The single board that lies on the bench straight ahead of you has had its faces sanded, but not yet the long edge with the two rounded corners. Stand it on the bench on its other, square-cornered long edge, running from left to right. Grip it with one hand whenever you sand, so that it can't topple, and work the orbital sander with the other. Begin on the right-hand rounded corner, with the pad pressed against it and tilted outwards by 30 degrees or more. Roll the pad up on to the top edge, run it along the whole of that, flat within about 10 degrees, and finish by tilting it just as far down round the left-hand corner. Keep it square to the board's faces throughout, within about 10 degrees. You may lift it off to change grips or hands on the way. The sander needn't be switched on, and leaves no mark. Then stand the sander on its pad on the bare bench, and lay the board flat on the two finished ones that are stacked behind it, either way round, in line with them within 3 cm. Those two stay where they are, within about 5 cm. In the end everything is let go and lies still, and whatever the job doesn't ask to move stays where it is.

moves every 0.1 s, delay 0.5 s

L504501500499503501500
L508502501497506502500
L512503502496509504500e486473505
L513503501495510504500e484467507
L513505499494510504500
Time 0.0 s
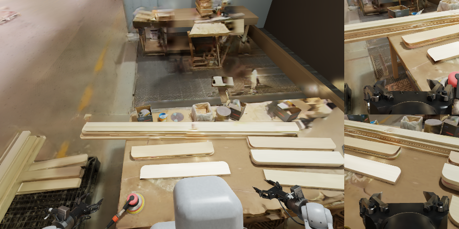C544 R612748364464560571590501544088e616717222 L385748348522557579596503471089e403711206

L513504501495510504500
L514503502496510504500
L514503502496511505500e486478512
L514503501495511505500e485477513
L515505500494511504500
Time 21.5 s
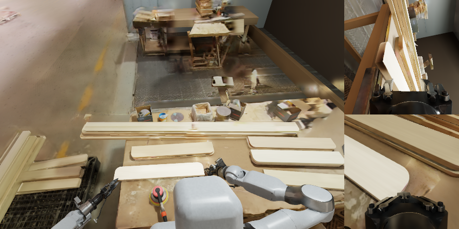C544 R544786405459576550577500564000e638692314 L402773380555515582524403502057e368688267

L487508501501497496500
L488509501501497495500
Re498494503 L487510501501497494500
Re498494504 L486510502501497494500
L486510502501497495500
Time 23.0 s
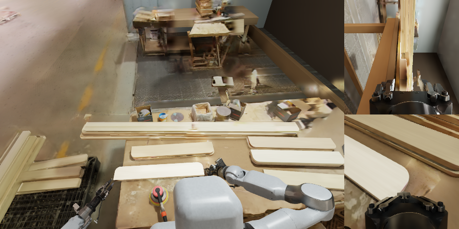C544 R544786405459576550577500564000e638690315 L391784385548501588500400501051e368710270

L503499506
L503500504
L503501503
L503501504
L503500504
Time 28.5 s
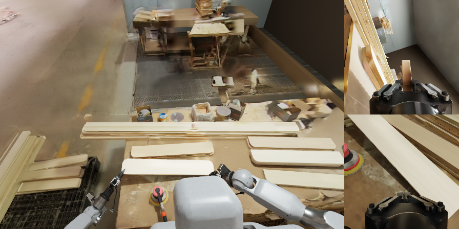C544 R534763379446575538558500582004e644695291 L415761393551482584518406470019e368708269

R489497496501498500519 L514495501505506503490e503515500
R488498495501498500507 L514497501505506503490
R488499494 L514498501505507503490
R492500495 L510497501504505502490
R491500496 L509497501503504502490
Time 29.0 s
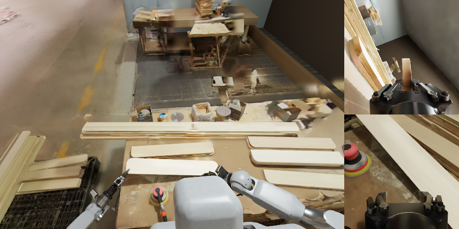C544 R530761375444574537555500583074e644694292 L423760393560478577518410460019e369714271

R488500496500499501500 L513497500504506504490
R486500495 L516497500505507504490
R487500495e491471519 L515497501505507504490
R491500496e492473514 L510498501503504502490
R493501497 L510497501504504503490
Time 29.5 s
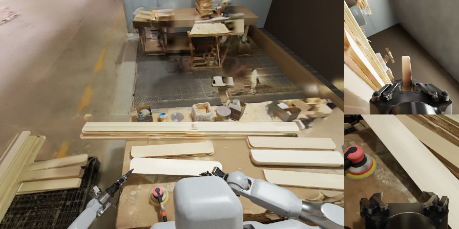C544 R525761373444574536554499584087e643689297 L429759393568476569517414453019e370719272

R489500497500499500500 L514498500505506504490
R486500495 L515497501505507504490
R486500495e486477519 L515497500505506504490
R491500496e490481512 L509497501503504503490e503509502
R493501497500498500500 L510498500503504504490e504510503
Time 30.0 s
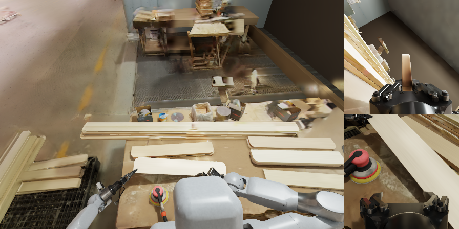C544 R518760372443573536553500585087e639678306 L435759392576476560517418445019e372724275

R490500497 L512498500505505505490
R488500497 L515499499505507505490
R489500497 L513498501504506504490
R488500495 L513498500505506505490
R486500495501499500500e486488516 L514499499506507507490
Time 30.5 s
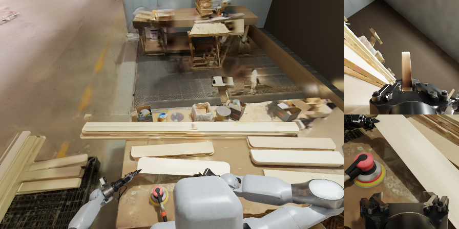C544 R512760370442573535552500586087e634670314 L442758392584478550517423438019e373727278

R485500495 L514499500506507507490
R490500496 L510498501504504505490
R490500496500498500500 L511499500504505506490
R487500496 L514500498506507509490
R488500497 L513497500507507508490
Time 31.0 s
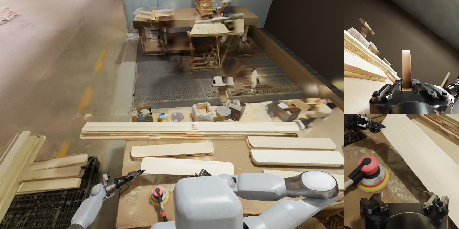C544 R506760369441573535551500586087e629665321 L449759390591482538516430430019e374730282

R488499497 L513497499508508509490
R487499496500499501500 L514499497508509512490
R491500497 L508498500505505507490
R494500499 L505498499506505507490
R492500499 L506503496508507511490
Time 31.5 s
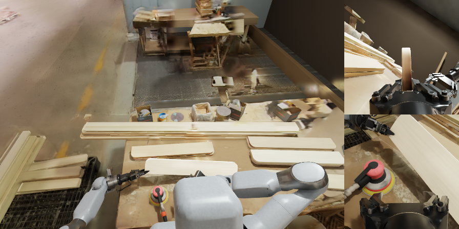C544 R500760367441573534549499587087e623661328 L454759389596491527516439422020e375731287

R488500497 L504505498510507512490
R486500496 L502509498509507510490
R487500496 L501510498507505508490
R488500497 L500510500506503507490
R487501496 L500512499506503507490
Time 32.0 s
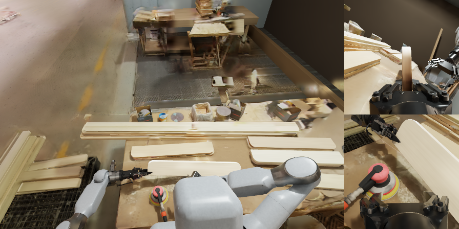C544 R495760366440572534549500587087e618660334 L459760387599504514514452414019e375729291

R486501496500501501500 L499513499506503506490
R486501495 L500513499506503506490
R487501495500501500500 L500514500506503506490
R487501496501502500500 L500513500506502506490
R488501495 L500512500506502505490
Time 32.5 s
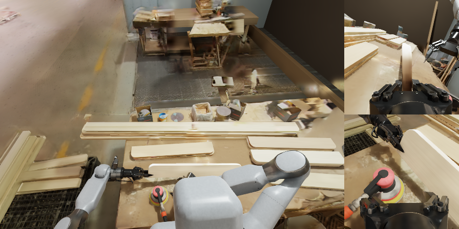C544 R489760365440572534549500587087e611658340 L459765386598519505512467406019e376728295

R489502494500501500500e487506512 L500511500505501505490
R490501496e488506510 L500510500504501505490e497492502
R493501497 L500506500503501503490e497491502
R494501499500501500500 L499505501503500501490
R493501498 L499506500504500501490
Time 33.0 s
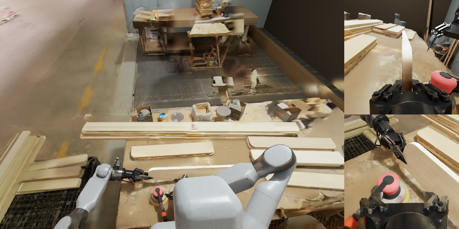C544 R482760363441572536551499586087e602658347 L459772385596528503509478403019e376728296

R492501496500501500500 L499508500504500501490
R493501498 L500508500504500501490
R494501497500501500500 L500507500503500501490
R494500499 L500506500503500501490
R494500498500501501500 L499505500
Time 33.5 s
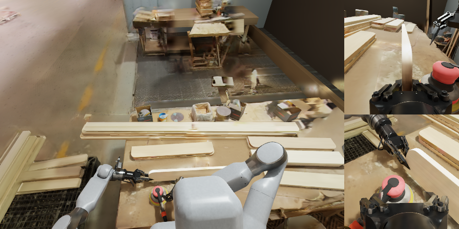C544 R478761362441572537553499585087e597659352 L459776384594533503508486401019e375726296

R495500499 L499505500502500501490
R496501498499501500500 L499506500503500501490e498495500
R496501498 L499505500e498494500
R495500499 L499504500502500500490
R495501498500501500500 L500502501503500500490
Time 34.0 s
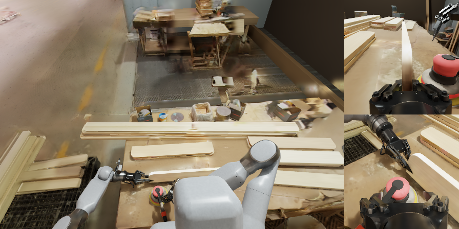C544 R475762360442572538554499584087e591659355 L459780384594534505508492401019e375726295

R495500499 L500503500503500500490
R495500498 L500503500
R495500499500501500500 L500503500502500499490
R495501498 L500503500503500499490
R496500499 L500502500
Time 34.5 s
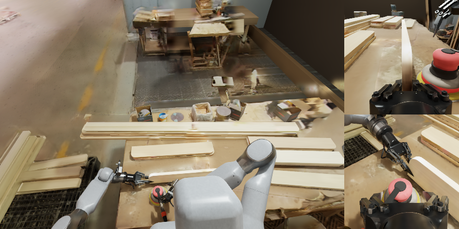C544 R473762360443572539556500583087e588660357 L458782384594534506508496400019e375725295

L500502500
hold
hold
hold
hold
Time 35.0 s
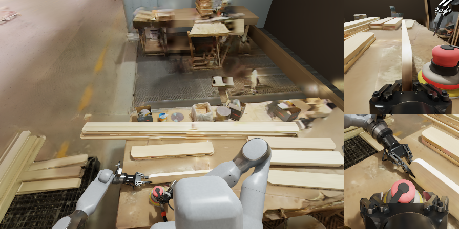C544 R471762359443572539557500582087e584661359 L458783384594533507508500400019e375726294

R498505501500502500500 L500501500500500500516
R497509502500503500500 L500501500500500500516
R496511502500503500500 L500501500500500500514
R497511504500503500500
R497510503500503500500
R497509503
R497508502500502500500
R499506503e499513505
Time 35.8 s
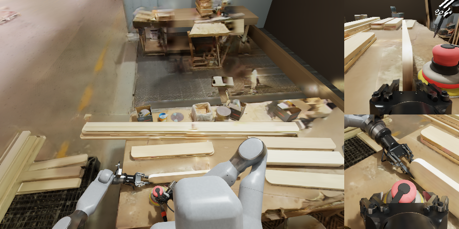C544 R470764360444572541559500581087e581662361 L458784384594533508508500400031e375726294

R499505501e501513504 L498500500
R498504502 L495500499500500499500e499495501
R498503503 L493500499
R498504502 L492501500
R498504501500501500500e499511503 L493499501500499499500
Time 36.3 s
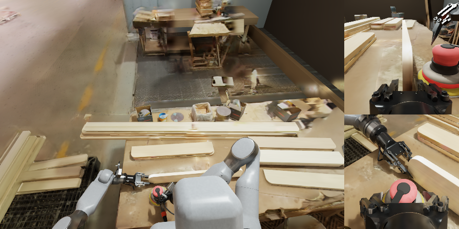C544 R468769361446572544563500578087e576666363 L458784384594533508508501400034e375726294

R498504501e500513504 L494499501
R498503501 L494501500500500499500
R499503503 L496501500501500498500
R499503503 L499502500500500497500
R498504503 L500503500500500496500
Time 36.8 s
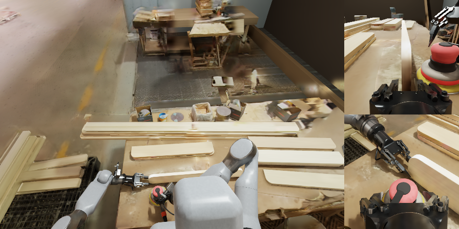C544 R468771362446572544563500577087e575670365 L456784383595532507508500400034e374725294

R498505502e501512503 L499503501500500496500
R499504501e503513503 L499502500
L499502501501500496500e501501505
L499503501501500493500
L499506500500500496500
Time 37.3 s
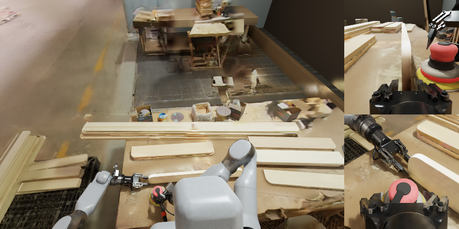C544 R467772363446572545564500577087e575674366 L455785383596528507508501400034e375726295

L499503501
hold
R500500501500500500460 L500499500500500500467
R500500501500500500460 L500499500500500500467
R500500500500500500460 L500499500500500500478
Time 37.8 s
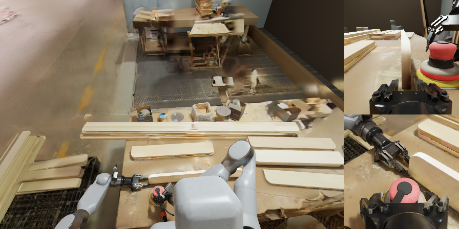C544 R466774363446572544564500577087e576677367 L455786383598520507507501400034e376728297

R499500499500500500460 L500499500500500500482
R499500499500500500460e501505501 L500499500500500500482
R499500499500500500460e501505501 L500500500500500500482
hold
hold
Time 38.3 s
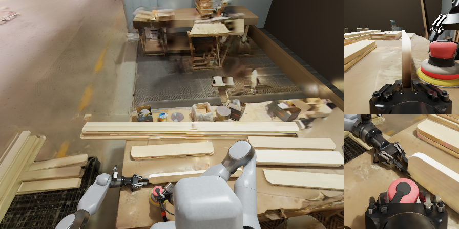C544 R466774363447572545564500577063e576677367 L455786383598519507507501400019e377729297

hold
hold
R503487499500498500490
R506475498500496500490
R510455500501491501490
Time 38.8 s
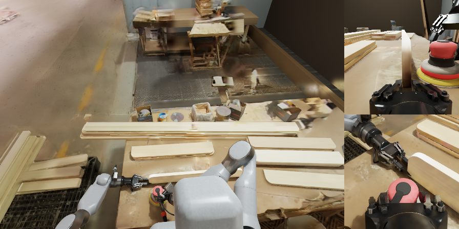C544 R466774363447572545564500577063e577677366 L455786383598519507507501400019e377729297

R511441501501487502490
R517436508502487503490
R518438510502487503490
R510461510503493502490
R500482509503499502490
R498495502
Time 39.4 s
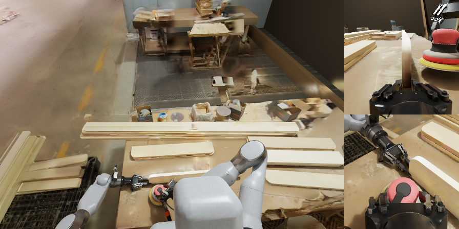C544 R470767361445574539558500582063e586671362 L455786383598519507507501400019e377729297

R497496501
R497495502
R497495502
R498496502
R498497502
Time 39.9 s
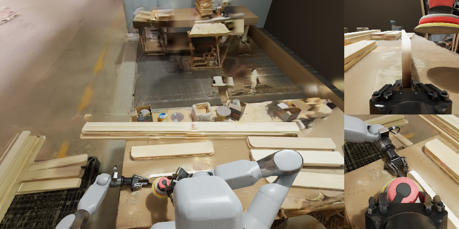C544 R477746363438573530543500590063e609662345 L455786383598519507507501400019e377729297

R499498501
R499498501
hold
hold
hold
R499499501500500501490e501501500
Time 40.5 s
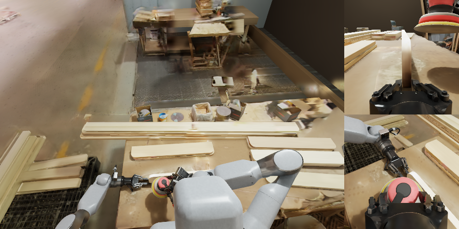C544 R476746363438573530543500590063e609662345 L455786383598519507507501400019e377729297

R497497505499501503490e504504499
R496493511497502505490e508507498
R495489517495502507490e512511496
R494485524495502510490e515514494
R496483531495503511490e517516493
R499480537494504513490e518518491
R503477542494505514490e521521489
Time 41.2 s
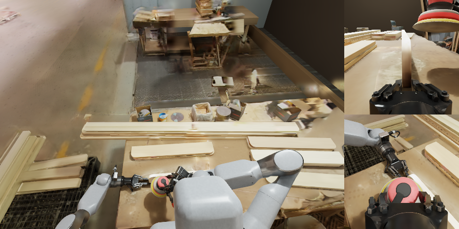C544 R475744364436571530544502590063e610663344 L455786383598519507507501400019e377729297

R511476549495505515490e522523486
R519476552495505516490e524523483
R529478556496506516490e524523480
R539479556497506516490e524523477
R551483555498505515490e523523474
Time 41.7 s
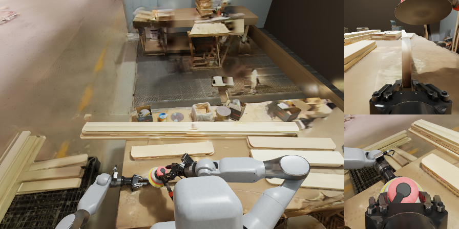C544 R474736378424560526545518588063e618670340 L455786383598519507507501400019e377729297

R562488553499506514490e522522472
R571493549499506512490e521520469
R579498540500506511490e519518468
R585502532501506509490e518516466
R590508522501505507490e516514464
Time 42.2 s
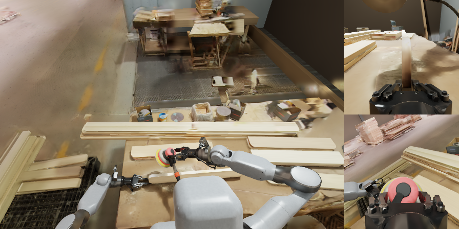C544 R485726400413540529544534583063e628681332 L455786383598519507507501400019e377729297

R591511512501505506490e514511465
R591512503500505505490e512509464
R589515493500504503490e510507465
R585516486500504502490e508505467
R580514480499503501490e506502468
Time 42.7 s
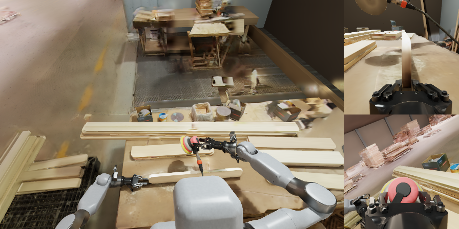C544 R523723420409522536542542580063e638690315 L455786383598519507507501400019e377729297

R572513474499502500490e505501471
R564510472499503500490e503499473
R555508472498502501490e502499476
R545506473498501501490e501499481
R535504478e501499485
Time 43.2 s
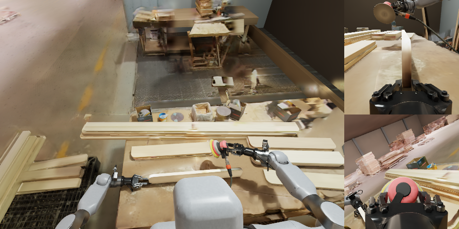C544 R573733415411517542545543578063e643695296 L455786383598519507507501400019e377729297

R525501482498501501490e500498488
R513501489e500498493
R503498495e500499497
R498496499
R497496499
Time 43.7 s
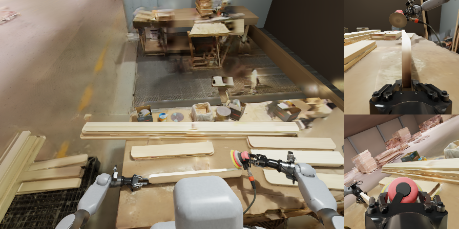C544 R602739400412520544548543576063e644695284 L455786383598519507507501400019e377729297

R497496499
R497496499
R497496499
R498497499
R499498500
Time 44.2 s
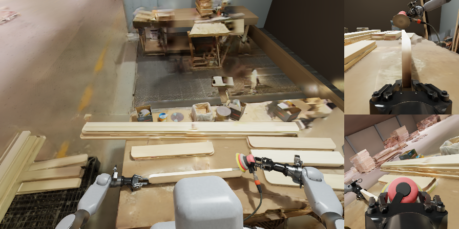C544 R607740396413521545549544575063e644694281 L455786383598519507507501400019e377729297

hold
hold
hold
hold
R498504500
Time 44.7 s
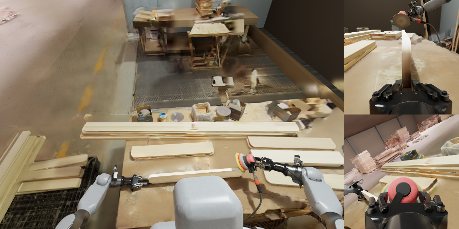C544 R607739396413520545548545575063e644694281 L455786383598519507507501400019e377729297

R497509499
R495515499
R494517499
R494515499
R496511499
R496508499
R495507499
R495507499
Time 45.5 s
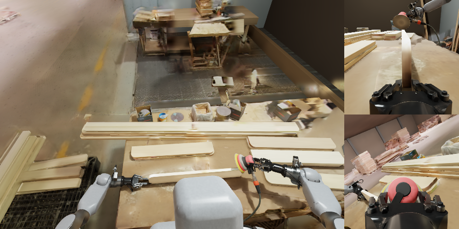C544 R606742396413519545548545575063e644694282 L455786383598519507507501400019e377729297

R496506499
R496507499e500504498
R496509498e500504498
R496510497
R497511497
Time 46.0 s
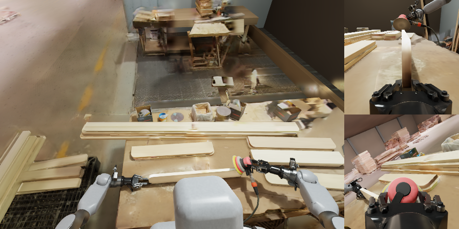C544 R604746396413519545548545575063e644694283 L455786383598519507507501400019e377729297

R498511496
R499511496
R499511496
R499511496
R499511496
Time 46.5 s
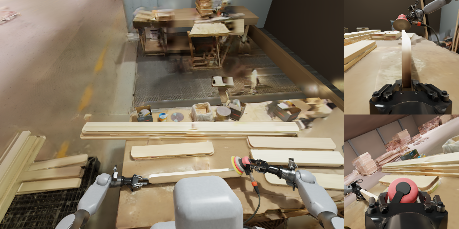C544 R602746397412517545548544576063e644695283 L455786383598519507507501400019e377729297

R499511496
R499511496
R500510496
R500510496
R500510496
R500510496
R500510496
R500510496
R495508497500498491490
R490506497502497484490
R487506497503496482490
R488506496503496482490
R490507496503496482490
R491507496503496482490
R491507497502497482490
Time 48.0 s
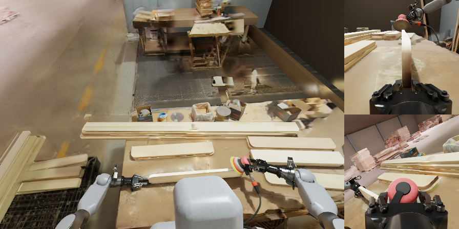C544 R600746397413523544550539577063e644696281 L455786383598519507507501400019e377729297

R492507498502497483490
R494507498502497484490
R495507498502498485490
R497507499502499488490
R503501499500500496490
